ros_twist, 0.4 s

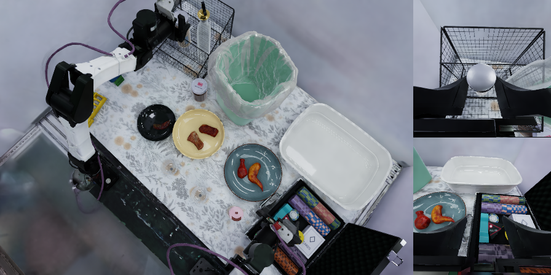R 327 -319 89, 98 -8 -16, -7 -99 11, 91. L 601 388 186, 97 10 -20, 10 -99 1, 57. Camera 188 -95 963, 18 16 -97, 66 -75 0

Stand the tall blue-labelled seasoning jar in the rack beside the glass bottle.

right_twist: {linear: {x: 0.000, y: 0.000, z: 0.000}, angular: {x: 0.00, y: 0.00, z: 0.00}}
right_gripper: {position: 0.091}
left_twist: {linear: {x: -0.001, y: 0.001, z: -0.018}, angular: {x: 0.00, y: 0.00, z: 0.00}}
left_gripper: {position: 0.037}
